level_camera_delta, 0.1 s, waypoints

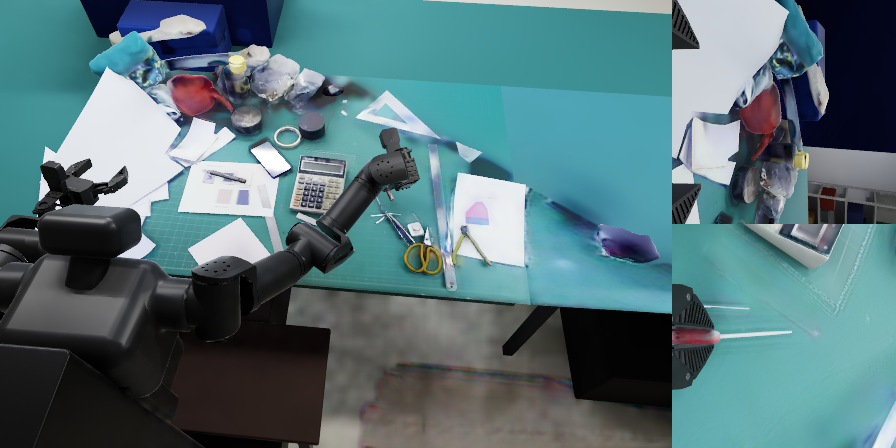R 163 1211 930, -12 90 41, 96 0 29, 13. L -636 1057 895, 25 28 93, 97 -3 -26, 108. Camera 1257, 0 84 55, 100 0 0

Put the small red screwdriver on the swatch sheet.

R430470560507480495487
